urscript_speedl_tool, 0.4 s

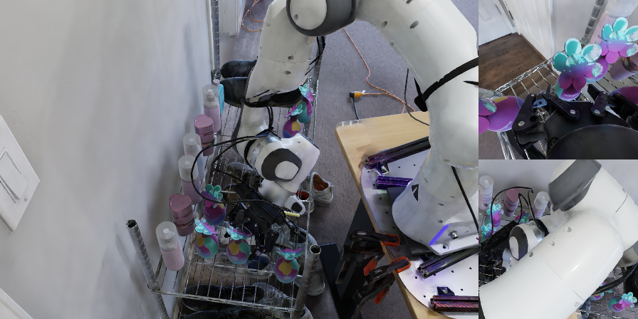R -9 1038 553, -51 71 -49, -69 0 72, 87. Camera 856, 0 77 64, 100 1 0

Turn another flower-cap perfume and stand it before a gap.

speedl(in_tool([0.027, 0.003, -0.121, 0.02, 0.00, -0.02]), a=5)
rq_move(0)
